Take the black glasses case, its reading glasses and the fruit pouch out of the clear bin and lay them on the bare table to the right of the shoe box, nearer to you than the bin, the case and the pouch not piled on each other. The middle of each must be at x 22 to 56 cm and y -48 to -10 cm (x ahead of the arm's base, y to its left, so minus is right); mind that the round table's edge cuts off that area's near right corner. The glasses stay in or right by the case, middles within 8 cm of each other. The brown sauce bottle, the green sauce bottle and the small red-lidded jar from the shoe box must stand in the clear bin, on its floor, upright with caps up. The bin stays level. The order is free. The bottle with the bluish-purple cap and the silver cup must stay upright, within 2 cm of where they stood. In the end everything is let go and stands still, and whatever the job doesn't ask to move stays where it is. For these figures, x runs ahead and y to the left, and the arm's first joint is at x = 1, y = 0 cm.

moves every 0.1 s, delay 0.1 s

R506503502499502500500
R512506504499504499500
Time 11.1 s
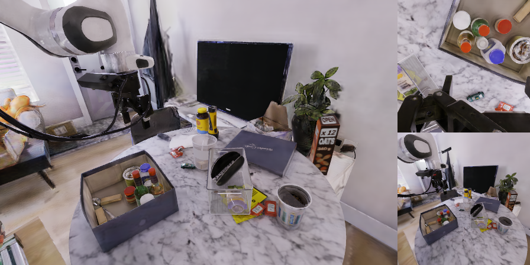C529 R449569384502600498418503556088e391461289

R531515510497510499491
R549522516495515497491
R570530523493520496483
R582538530492523496491
R588542534491525496482
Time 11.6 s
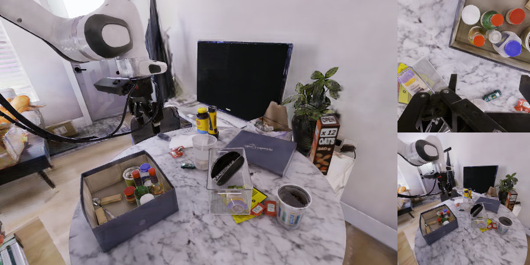C529 R463575386503600492429508570069e400464299

R591545536491526497491
R591545536490526497483
R591543535490527497491
R590543534489527496482
R589544533489528496490
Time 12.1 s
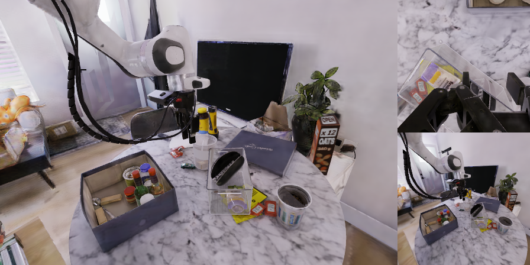C529 R494592395502598481455518587049e422479321

R579549526490525496486
R569555521491522496494
R551559512493514497495
R537559505496508498500
R524546501497505498500
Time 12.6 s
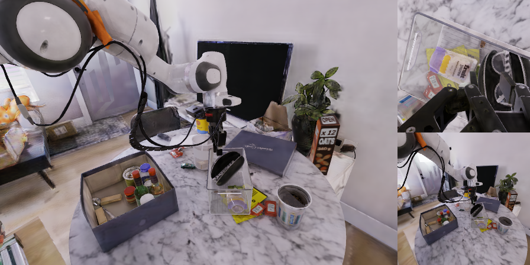C529 R514610399500596472476527593034e437501336

R516532499499503498500
R512514502500502498500
R510503504
R509497504
R508496504
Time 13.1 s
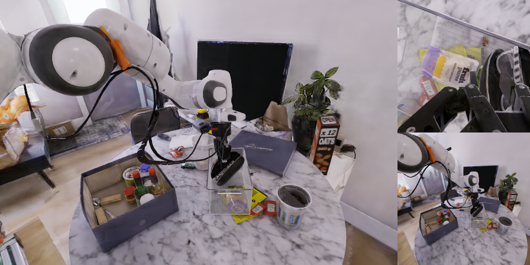C529 R517622398499595470478529593034e441510339

R507497503
R507498502
R506499501
R504500500
R502500500
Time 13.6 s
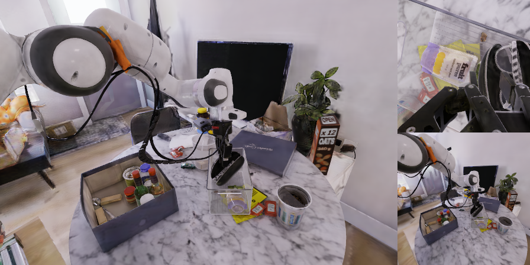C529 R519621399500596471479528594034e441510339

hold
hold
hold
R498499499
R498499499
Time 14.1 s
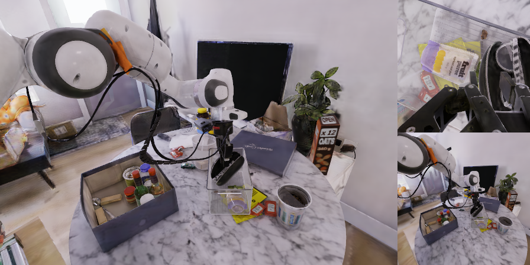C529 R519621399500596471479529594034e441511339

hold
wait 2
R502503500502498494500
R505508500504497488500
R506514498505496482500
R504516493506495480500
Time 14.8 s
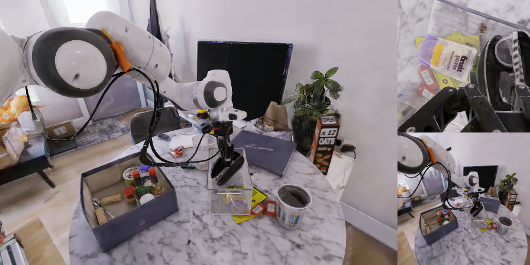C529 R522623401507596472480529594034e440511339

R501515489505496484500
R499513486504497488500
R500511485503498492500
R502511486503498493500
R502510487502498494500
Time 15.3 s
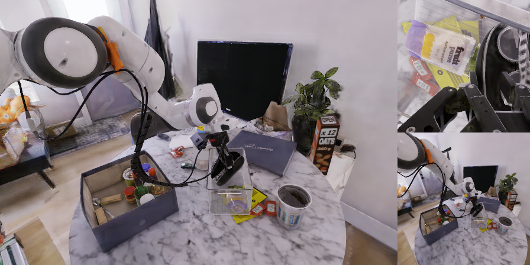C529 R524631400525594477481529594034e437508341

R502509489502498494500
R501506491502498495500
R500503494502499497500
R499500495
R499498495
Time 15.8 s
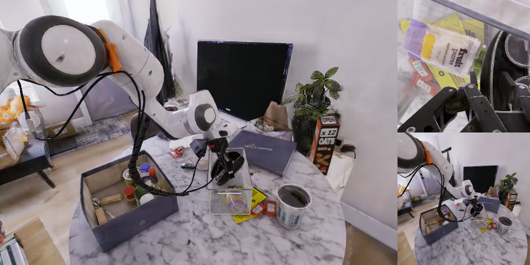C529 R525635398530593478481529594034e436508341

R500498496502499499466
R500498495501499499466
R498498495501500499469
R497497496501500500479
R496499498501500500486
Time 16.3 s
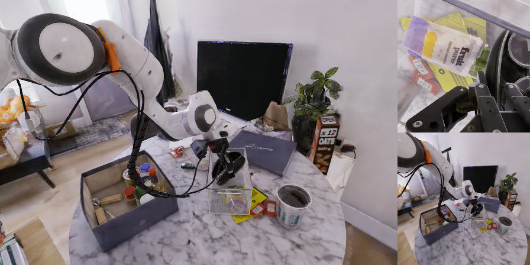C529 R526634397531593479480528594014e436508341

R497500498500500500486
R498499499500500500486
R498499499
hold
hold
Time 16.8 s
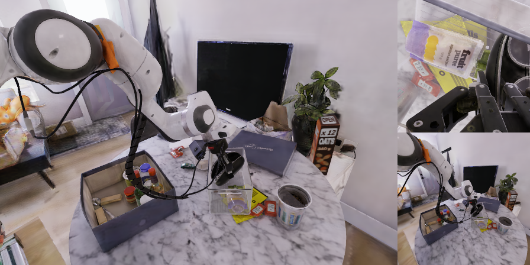C529 R525635397531593479480528594014e435506341

hold
R501493500503501493490
R502486498506502486490
R502474496506502484490
R499465494506502486490
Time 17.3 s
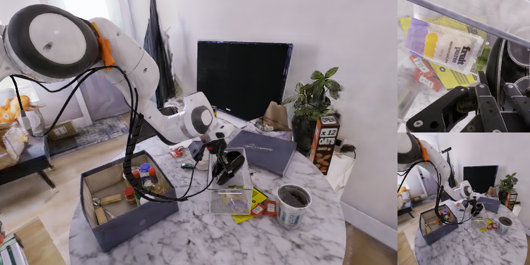C529 R526633397539590482483526595014e433504342

R499446493501501496490
R500430492497501505490
R502418481493500513490
R502413472491499519490
R503434451489499524490
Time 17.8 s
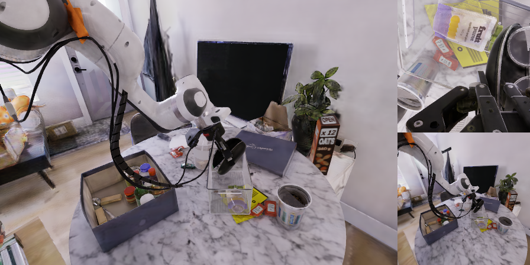C529 R526613393540589479487529595014e427493337

R504458433487499526490
R504484421487498527490
R505500417487498527490
R504506418487498526490
R504505420488498526490
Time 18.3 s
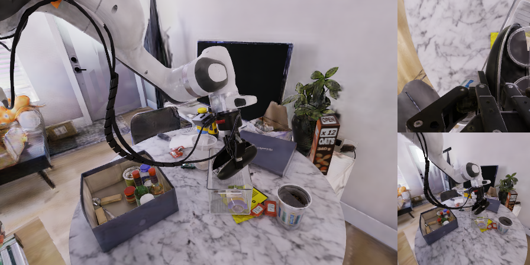C529 R526599363513592462478540589014e430485325

R505509423488499527490
R507514424488499527490
R511532430491499521490
R514547436495499515490
R514564445498499509490
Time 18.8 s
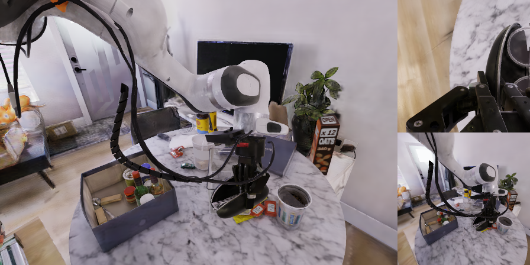C529 R525603329487584448466546582014e439488320

R514574452500498505490
R511575464501498503490
R509572473501498502490
R508559486501498501490
R507549496501498501490
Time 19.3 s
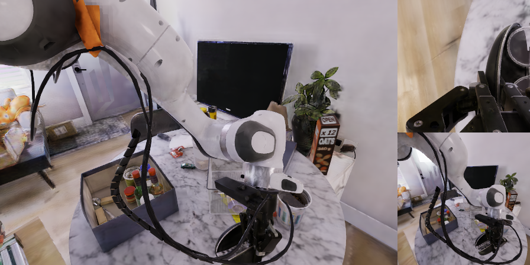C529 R526627311482582446464545582014e448497319

R508535502
R510527504
R511517506
R512512506
R512508507
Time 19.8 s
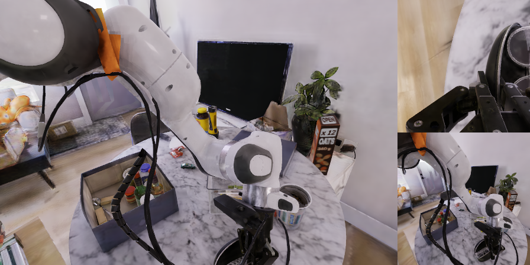C529 R525638309482582445462545581014e451503321

R512507507
R512507506
R511508506
R510508505
R507507504
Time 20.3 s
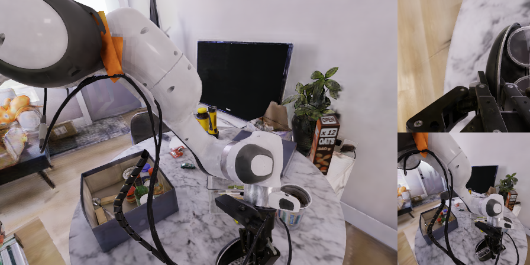C529 R527638309483582446462545581014e451504321

R504504503
R502501502
hold
hold
R498500500
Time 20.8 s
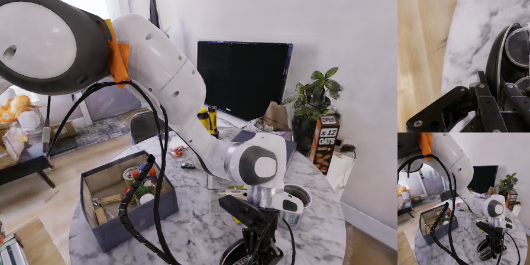C529 R529640310482583447463545581014e453506321

R498500500
R497500500
R497500500
R497500500
R497500500
R497500500
R497500500
R497500500
R498500500
R498500500
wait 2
R499500499500500500515
R499500499500500500515
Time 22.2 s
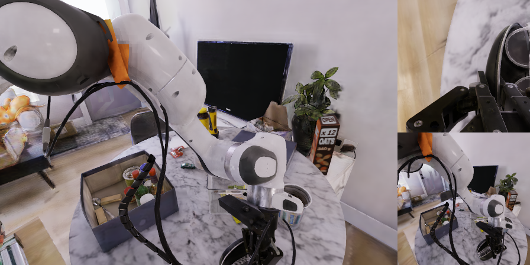C529 R529640310482583447462544581014e453506321

R499500499500500500515
R500499498500499500507
R501498498
R501497498
R501497498
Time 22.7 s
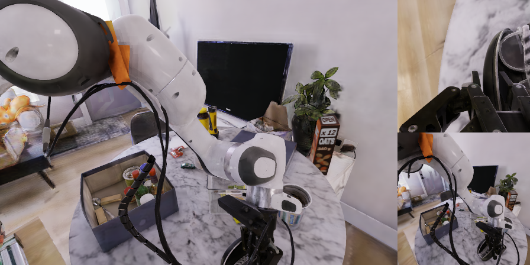C529 R528640311481583447462544581029e453506321

R501497498
R501497498
R501497498
R501497499
R502492503
R503486507
R505475515
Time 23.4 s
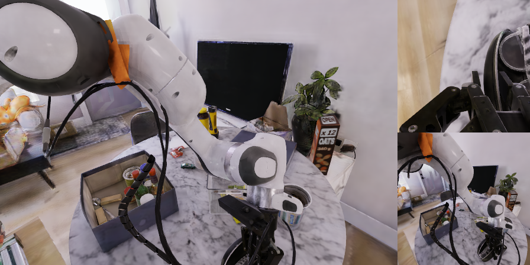C529 R528640310482583447462544581029e452506321

R506465522
R505456529
R504451535
R501443544
R499437552
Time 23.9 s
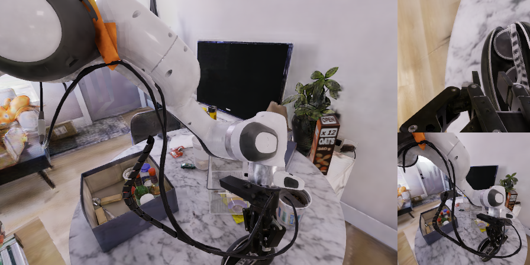C529 R531626318483583447462544581029e449501322

R498442567503505497500
R497451578506508494500
R496469587509513489500
R496484592511517486500
R496495594512519484500
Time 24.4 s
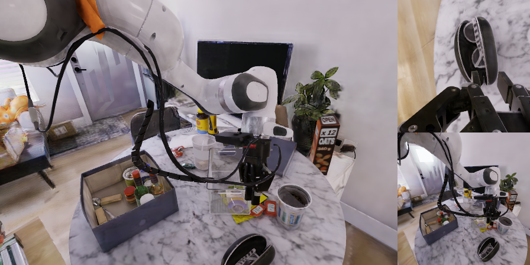C529 R530606347487589455472540587029e443496325

R498501595513520483500
R500506596514520482505
R502510596514521482505
R503527585512519484505
R504544574510516486500
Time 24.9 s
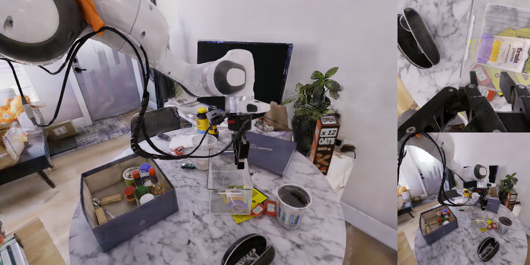C529 R528605378498596472497528596034e439497331

R505563551506511491500
R506576534503507495500
R508579520502505498500
R509578514502504499500
R508562512502504499500
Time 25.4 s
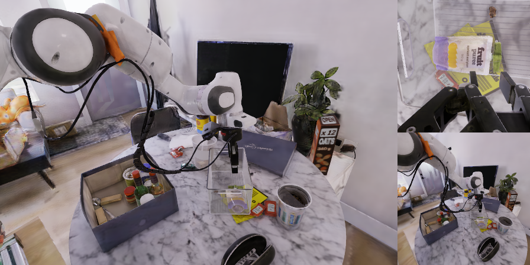C529 R528625391505597477508523597034e440508338

R507547512502503499500
R506528513502503499500
R505515513502503499500
R504508512502503500500
R503506511502503500500
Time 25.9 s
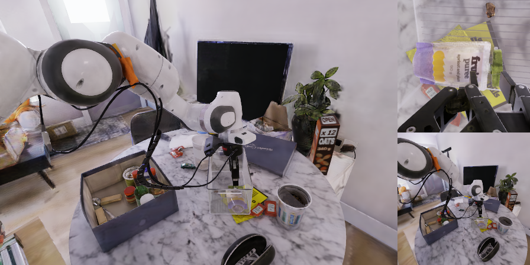C529 R529638392505597477508523597034e443517340

R502507510502503500500
R501508509501503500500
R501508507
R500507505
R500504502
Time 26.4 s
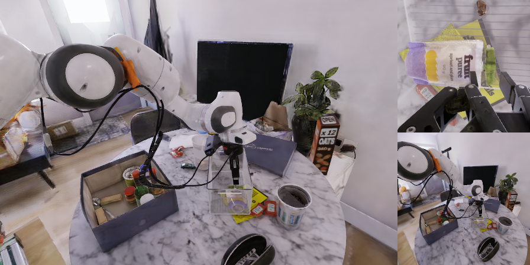C529 R530639394506598479511521597034e443519341

hold
R500498499
R499497499
R499497499
R498498499
